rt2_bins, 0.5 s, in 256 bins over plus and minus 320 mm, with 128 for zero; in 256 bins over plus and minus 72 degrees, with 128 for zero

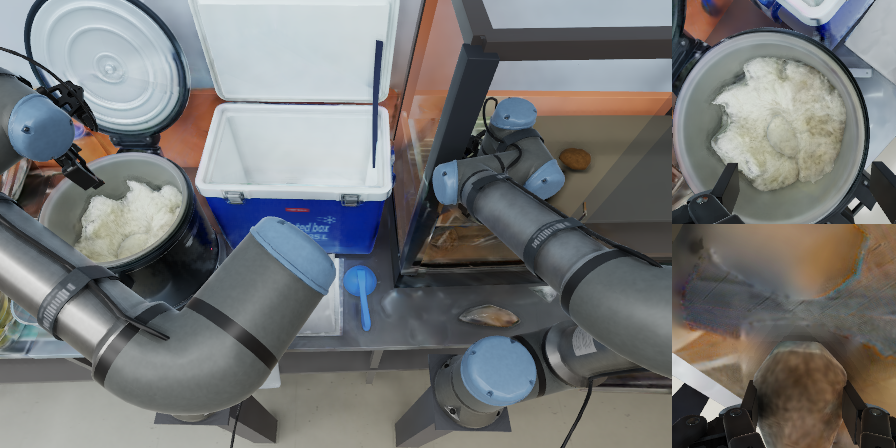R 411 -350 325, 1 -3 -100, 64 -77 3, 55. L 328 481 554, 26 0 -97, -74 -64 -20, 87. Camera -181 -18 1159, 54 2 -84, 2 -100 -1

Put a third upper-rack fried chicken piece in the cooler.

0 128 128 144 128 128 128 97 128 128 128 128 128 128 1
